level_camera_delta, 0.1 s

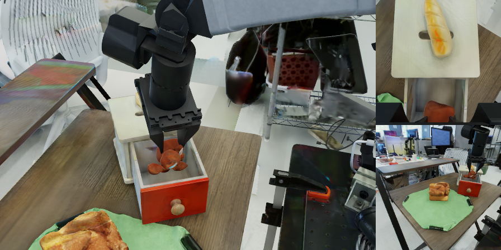R -29 403 517, -12 90 41, 95 -1 30, 28. Camera 531, 0 57 82, 100 0 0

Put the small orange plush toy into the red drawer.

R494535515504502501472
